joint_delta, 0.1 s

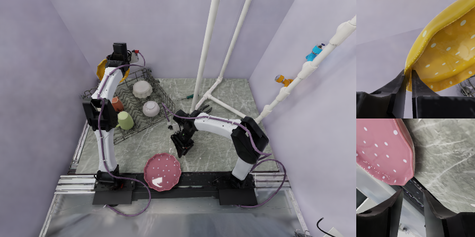R joints 47 102 67 -50 -29 11, 132 -30 75, -31 38 -87, 52 -70 -49, 29. L joints -5 131 129 -25 -34 75, 620 374 283, 79 49 -37, -32 -19 -93, 8. Camera -123 6 855, 52 -2 -86, -1 -100 2

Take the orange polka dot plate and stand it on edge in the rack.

R517482437589505567499 L496514456562469483492
